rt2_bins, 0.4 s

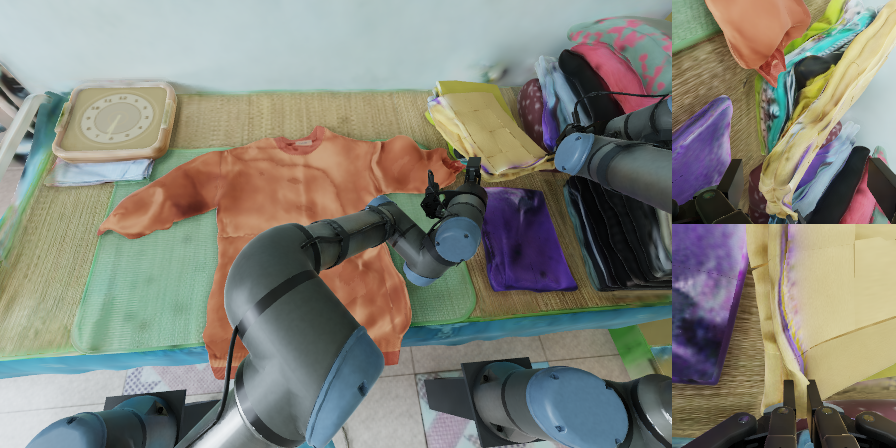R 560 -646 144, 41 7 -91, 90 14 42, 9. L 504 -412 142, 74 -52 -42, 56 14 82, 83. Camera 72 12 781, 45 -7 -89, -9 -100 4

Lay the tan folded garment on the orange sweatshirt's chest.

0 128 128 128 128 128 128 254 159 100 111 126 128 134 29
